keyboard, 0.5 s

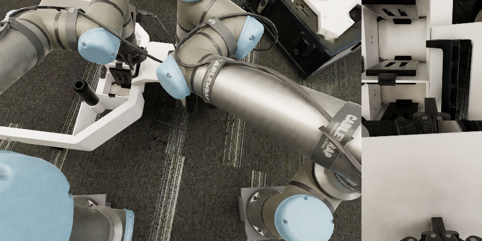R 33 607 375, 0 100 0, 99 0 -12, 0. L -157 637 411, 0 100 0, 99 0 -12, 0. Camera 945, 2 95 32, 100 -2 0

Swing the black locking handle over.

R> x1 L> d6 r1 s1 x1
